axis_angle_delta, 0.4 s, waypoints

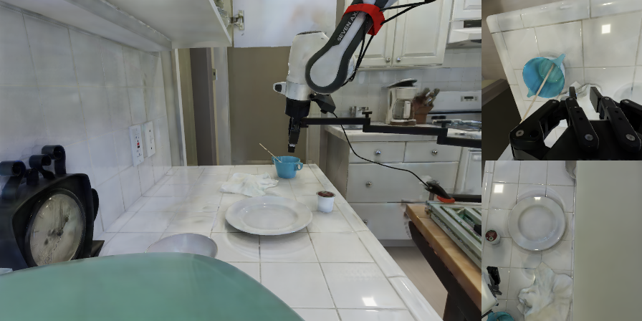R 466 -327 131, 12 -25 -96, -5 97 -26, 28. Camera 436 578 322, 21 -94 -25, -98 -21 -3

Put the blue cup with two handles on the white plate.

position: 0.9 -3.1 -2.4; rotation: 0.12 0.13 0.98 3.8; gripper: 2.8
